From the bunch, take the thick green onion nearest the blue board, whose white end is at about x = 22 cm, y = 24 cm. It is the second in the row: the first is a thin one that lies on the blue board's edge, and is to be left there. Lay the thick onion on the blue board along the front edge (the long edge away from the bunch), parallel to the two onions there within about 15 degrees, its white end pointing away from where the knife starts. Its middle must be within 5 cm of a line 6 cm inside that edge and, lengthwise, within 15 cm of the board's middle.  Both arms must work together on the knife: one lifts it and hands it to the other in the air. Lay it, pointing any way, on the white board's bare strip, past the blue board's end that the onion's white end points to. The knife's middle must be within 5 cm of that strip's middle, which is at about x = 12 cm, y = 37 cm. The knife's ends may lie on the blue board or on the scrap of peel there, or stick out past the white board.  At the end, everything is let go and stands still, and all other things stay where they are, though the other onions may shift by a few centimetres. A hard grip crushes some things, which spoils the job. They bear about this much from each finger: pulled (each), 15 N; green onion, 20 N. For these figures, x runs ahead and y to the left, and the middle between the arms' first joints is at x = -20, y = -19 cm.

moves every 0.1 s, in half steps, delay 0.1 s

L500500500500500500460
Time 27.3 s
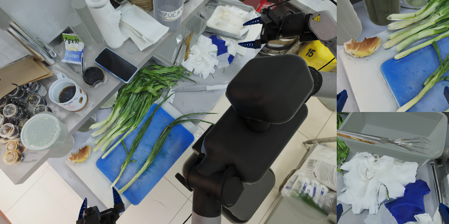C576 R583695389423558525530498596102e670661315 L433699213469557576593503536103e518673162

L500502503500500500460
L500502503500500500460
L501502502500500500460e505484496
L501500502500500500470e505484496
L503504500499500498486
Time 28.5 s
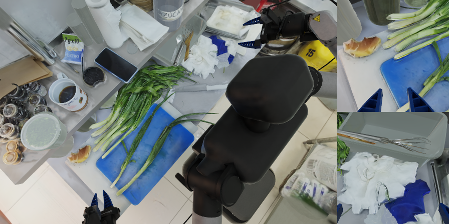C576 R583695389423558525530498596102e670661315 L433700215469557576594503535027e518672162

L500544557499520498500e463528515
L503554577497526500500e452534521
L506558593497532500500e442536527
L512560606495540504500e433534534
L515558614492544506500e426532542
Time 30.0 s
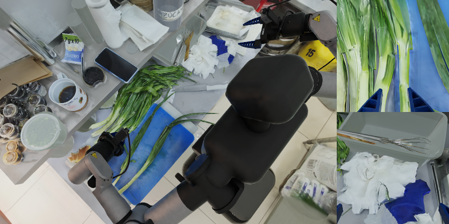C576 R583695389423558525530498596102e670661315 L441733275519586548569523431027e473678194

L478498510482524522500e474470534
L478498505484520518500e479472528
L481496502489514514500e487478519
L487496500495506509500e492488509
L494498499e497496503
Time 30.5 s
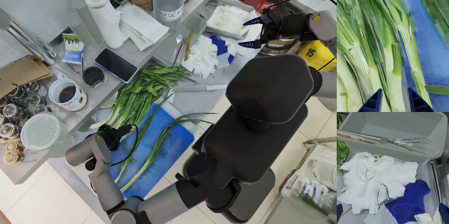C576 R583695389423558525530498596102e670661315 L437733277511594533551523417027e467672201

hold
hold
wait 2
L500510503
L501522507500502500500
L505528509
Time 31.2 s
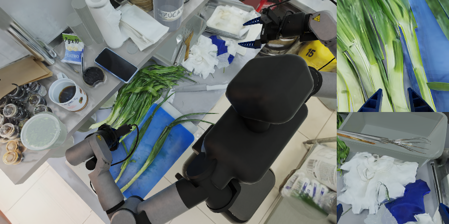C576 R583695389423558525530498596102e670661315 L436734277510594532550523417027e467672202

L505528509e494486505
L503526510e494480505
L500524503497502500500
L501526507
L503528510
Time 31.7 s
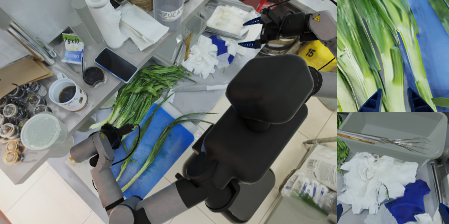C576 R583695389423558525530498596102e670661315 L437741279511594531549523416027e466671203

L503520507e497496505
L502514506e497490503
L500512503
L496510508
L494506512
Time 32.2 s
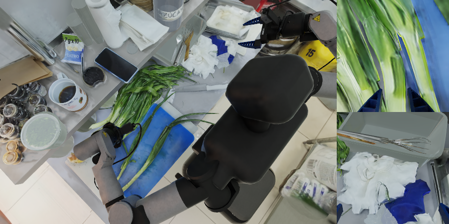C576 R583695389423558525530498596102e670661315 L437745281511594532549523416027e465671205

L498502510
hold
L503502495e499486496
L505502491e500482490
L505506493
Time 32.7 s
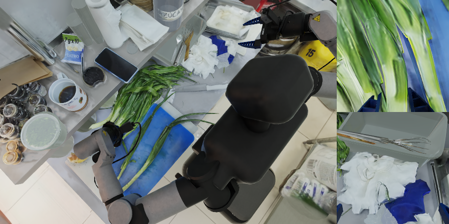C576 R583695389423558525530498596102e670661315 L437745282511594532549523416027e465671206

L504510499
L503508500500500500493
L503504500500500500493
L504504499499500498486
L504504499499500498487
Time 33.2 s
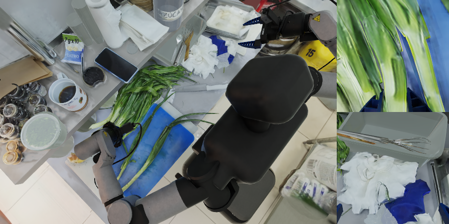C576 R583695389423558525530498596102e670661315 L437746282510594532549524416023e465670205

L504506499499500498488
L504504499499500498488
L504504499499500498493
L503504497499500498493
L505496496499500498493
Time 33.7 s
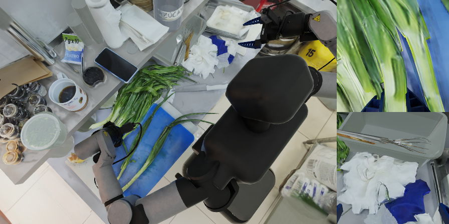C576 R583695389423558525530498596102e670661315 L437746282510594532549523416021e465670205

L505488496
L502478496502500496490
L496470498505500496490
L490466500506498498490
L492468496507498497490
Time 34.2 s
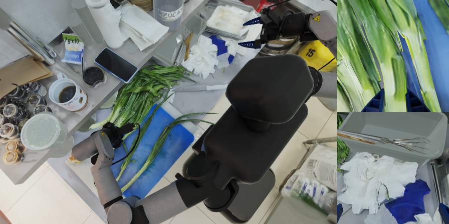C576 R583695389423558525530498596102e670661315 L438742281514593533549523416021e465668204

L491468492509500495490
L490468488506500495490e501474489
L491468489506498495490e501472489
L491478495
L492482494506498498490
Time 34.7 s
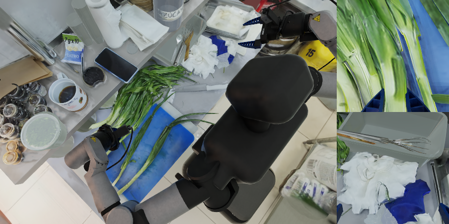C576 R583695389423558525530498596102e670661315 L437736278518591538550524417021e466664201

L494474492507500497490
L491470486507498497490
L493470488506498495490
L493476488505498496490
L492486496
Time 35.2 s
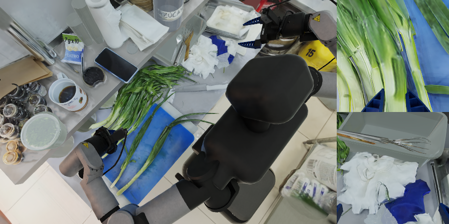C576 R583695389423558525530498596102e670661315 L436730275522588543552527419021e466662199

L494492499
L497494503e498490501
L497496503
L496496501
L497494503
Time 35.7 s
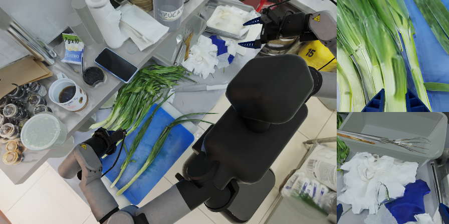C576 R583695389423558525530498596102e670661315 L436729275522588543552527419021e466661199

L497496503
hold
hold
hold
hold
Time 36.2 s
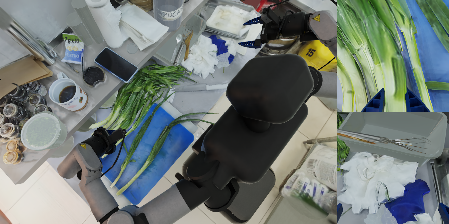C576 R583695389423558525530498596102e670661315 L436729275522588543552527419021e467660199

hold
L503500495500502500490e502496496
L511502478500506503490e507482484
L524504457498512501490e514464470
L542508435496514501490e522446461
L554510417494514499490e535430454
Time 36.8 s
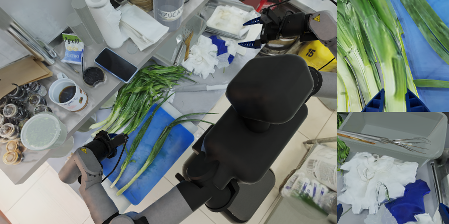C576 R583695389423558525530498596102e670661315 L439729270523588542547528416021e469655195

L570510402493514498490e543416455
L578508393492508496490e554404461
L587504388491500495490e561398471
L588496392492494494490e567394484
L588492395491488495490e568396501
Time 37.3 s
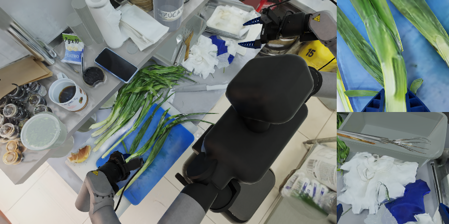C576 R583695389423558525530498596102e670661315 L457729246527589537541525412020e482632186

L581490403489482496490e570402513
L571486416489478499490e565414522
L558486429488476502490e560426529
L547486444490478503490e551440531
L534490459491484502490e537458527
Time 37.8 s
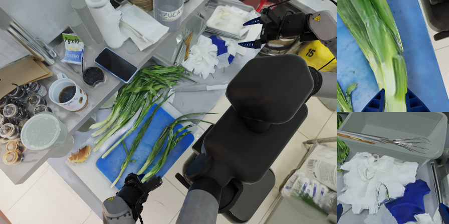C576 R583695389423558525530498596102e670661315 L473725225520592534555519419020e498610189

L524494475494490502490e522476518
L512498490e511490507
L506500498
hold
L503502500
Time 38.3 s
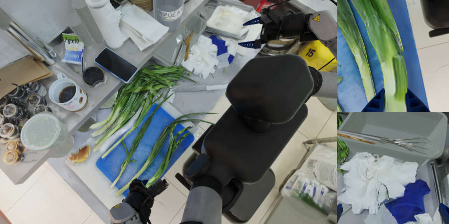C576 R583695389423558525530498596102e670661315 L477724220516593532560517422020e502605192

L503502500
L504500502
L504500502
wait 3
L500512500
L500524500
L502530499499500498490
L500524497
L499524498497498500490
L497526500
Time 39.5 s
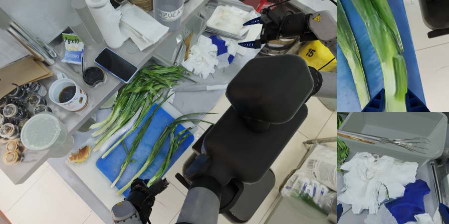C576 R583695389423558525530498596102e670661315 L477730220517593531560516422020e498608191

L500528500
L501524502
L498524501497500500490
L497526500
L499530498
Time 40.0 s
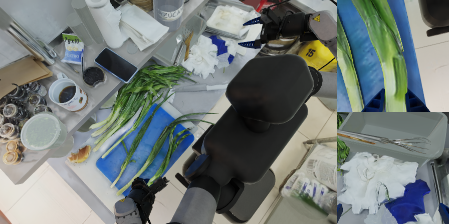C576 R583695389423558525530498596102e670661315 L477736221516594530560515422020e494612191

L497524497
L497518500
L497518500
L497516500
L497512500
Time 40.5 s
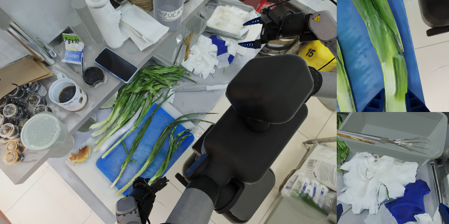C576 R583695389423558525530498596102e670661315 L477742221517594530560514422020e490615190

L497506500500498500515
L499502498500498500515
L496502498498500501511
hold
hold
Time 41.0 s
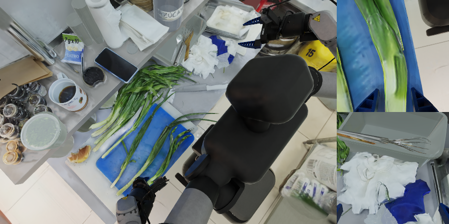C576 R583695389423558525530498596102e670661315 L477743220516594530561514422034e489616190

hold
hold
L499488496500500500506
L497478493500500500506
L495484494
L492482494500500500517
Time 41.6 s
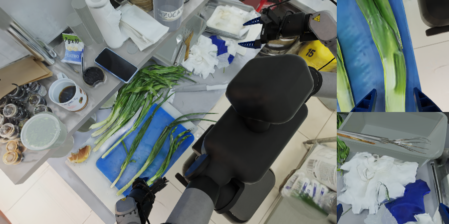C576 R583695389423558525530498596102e670661315 L477741220517594530561514422039e491615190

L494476492500500500517
L491472489498500501509
L494474489
L491474489
L492472491
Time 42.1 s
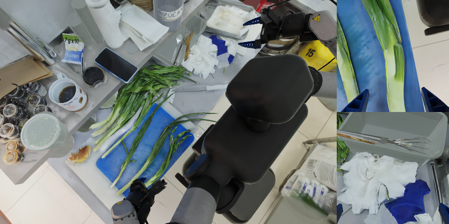C576 R583695389423558525530498596102e670661315 L476735218517594529560513421056e494611191

L492472491
L491472489
L494482492
L495492497
hold
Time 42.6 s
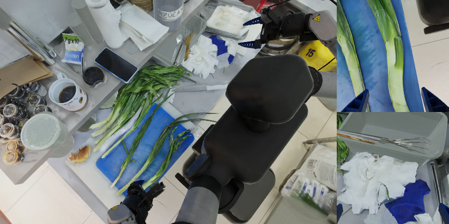C576 R583695389423558525530498596102e670661315 L474729216517594529560514421056e498608192

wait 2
R497500500502498499500e500498503
R493504498503492495500e500494513
R486508496508484491500e499486524
R479512494511476486500e498478535
R475516492515470480500e496470549
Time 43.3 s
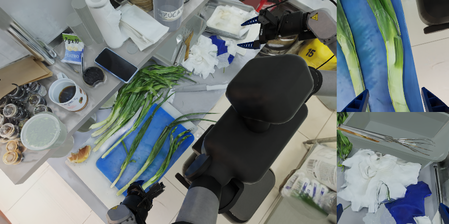C576 R581696388423561521521493597102e670659319 L474729216517594529560513422056e498608192

R470520488518462478500e491466559
R465524485520454474500e484460569
R462528482521448472500e478456580
R461532478523440471500e469452582
R460538473524436470500e458450588
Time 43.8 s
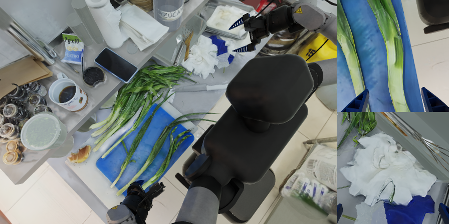C576 R572702384433574505478474594102e666649335 L474729216517594529560514421056e498608192

R460540470524430470500e447450590
R461542465524424470500e435450589
R463546463524420470500e423452589
R465548457521416472500e412456585
R469550456519416472500e403462577
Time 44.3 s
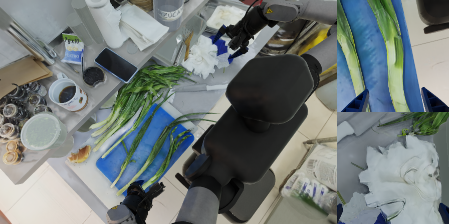C576 R562712376458590486419469549102e650637357 L474729216517594529560514421056e498608192

R473552455517414473500e392466570
R478552451515410475500e387472561
R481552448512410477500e381480550
R484548449509410477500e378484540
R488546450508412478500e375490530
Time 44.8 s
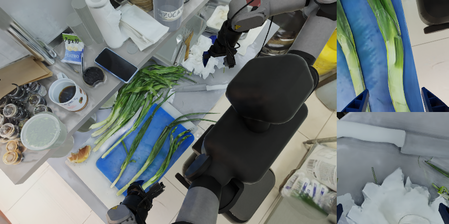C576 R556725363494598480405488470102e622630372 L474729216517594529560514421056e498608192

R492546449505414481500e379498519
R499544452502418480500e385502508
R501542453499424480500e389508500
R503540456498428481500e397512494
R506536459497434484500e407514488
